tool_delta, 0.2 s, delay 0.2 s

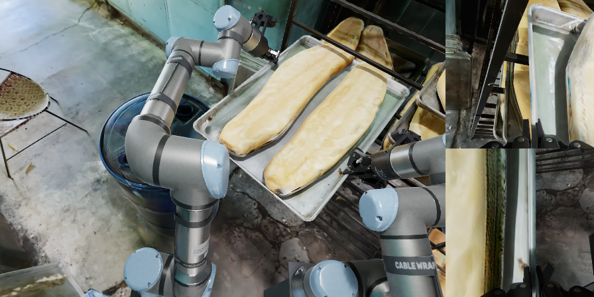R 370 699 346, -29 91 29, 66 41 -63, 8. L 202 700 819, 62 73 28, 69 -33 -65, 8. Camera 1063, 1 85 52, 100 -1 0

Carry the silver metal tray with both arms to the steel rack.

R526501501512500500492 L518501519500500500492
